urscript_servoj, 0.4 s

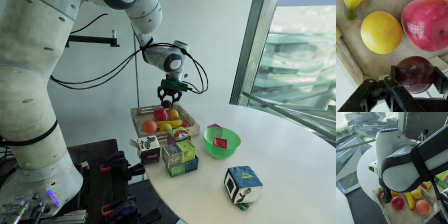R joints 15 31 18 -110 3 138 -38, 509 362 78, -12 16 -98, -91 38 17, 55. Camera 189 -449 493, 33 82 -47, 93 -36 4
servoj([0.2625, 0.5400, 0.3140, -1.9205, 0.0587, 2.4147, -0.6673])
rq_move(95)

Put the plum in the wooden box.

servoj([0.2949, 0.6191, 0.2850, -1.9063, -0.0006, 2.4951, -0.6532])
rq_move(210)
